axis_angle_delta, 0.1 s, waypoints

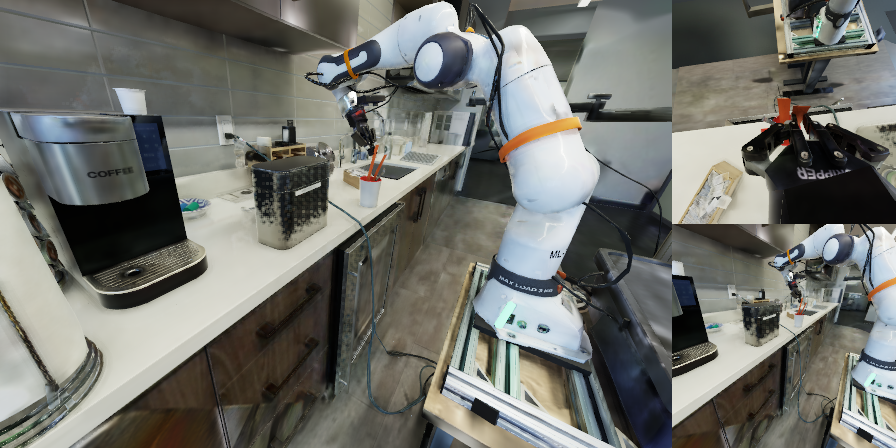R 517 -264 223, -56 -2 -83, 8 99 -8, 17. Camera 90 635 354, 49 -77 -40, -83 -55 5

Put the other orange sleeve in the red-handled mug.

position: 0.3 -0.6 -0.6; rotation: -0.78 -0.43 -0.46 2.5; gripper: 0.3
